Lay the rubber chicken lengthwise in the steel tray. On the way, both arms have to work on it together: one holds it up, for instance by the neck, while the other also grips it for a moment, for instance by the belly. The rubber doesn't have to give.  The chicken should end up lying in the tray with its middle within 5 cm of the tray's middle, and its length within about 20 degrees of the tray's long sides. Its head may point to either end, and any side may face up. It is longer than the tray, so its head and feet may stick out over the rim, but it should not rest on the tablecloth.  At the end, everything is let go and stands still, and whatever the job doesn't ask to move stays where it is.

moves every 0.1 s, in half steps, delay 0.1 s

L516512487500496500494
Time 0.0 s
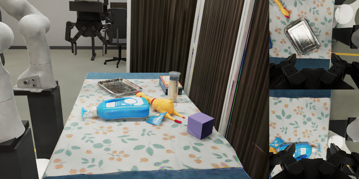C521 R463542433497600499400497492085e347456424 L456538559502600501400502492085e338455548

L530524472500492500494
L548536458500490500490
L551536456498488501494
L549534457498488501500
L532522471501492502500
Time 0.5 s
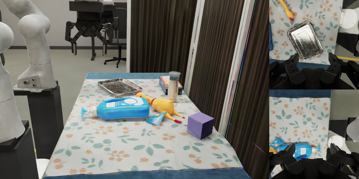C521 R463542433497600499400497492085e347456424 L466546551502600501402502482073e349451548

L536524469500492500494
L541526466500490500494
L551538456498490501500
L536528466499492503500
L534522470500492500494
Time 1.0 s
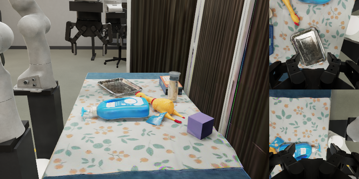C521 R463542433497600499400497492085e347456424 L476554542501600501403501475067e363448548

L537524468500490500494
L550538454500488500500
L540530469498492501500
L536522474500492500494
L537524468500490500494
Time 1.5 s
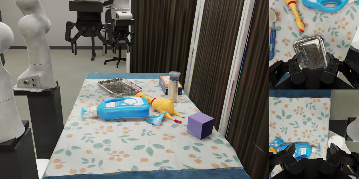C521 R463542433497600499400497492085e347456424 L485560534501600500406501466059e378447547

L550538454501490502500
L537532468501492502500
L537522475500492500494
L537522468500490500494
L550538454500488500500
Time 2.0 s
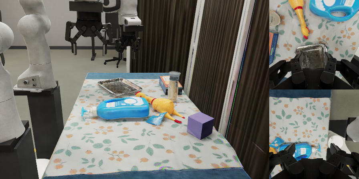C521 R463542433497600499400497492085e347456424 L494566525501600500409501458049e390449547

L539534467501492502500
L536524474500492500500
L538522470500490500500
L550536454500490500500
L536532466501492502500
